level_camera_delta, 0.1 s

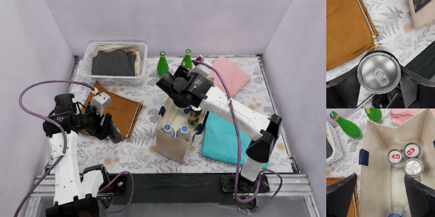R 86 680 510, 25 51 82, 85 29 -44, 74. L -228 747 369, 49 72 49, 78 -12 -61, 57. Camera 971, -1 86 52, 100 1 0

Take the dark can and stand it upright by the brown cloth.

R533558479483506472501 L499532482499514511459
